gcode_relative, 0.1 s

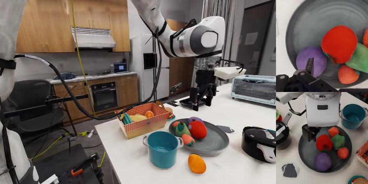R 628 -141 157, -1 0 -100, -99 16 1, 88. Camera 127 -328 374, 60 76 -27, 77 -63 -5

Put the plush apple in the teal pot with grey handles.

G91 G1 X-1.7 Y1.0 Z-7.8 A0.0 B0.0 C0.0 S87.8
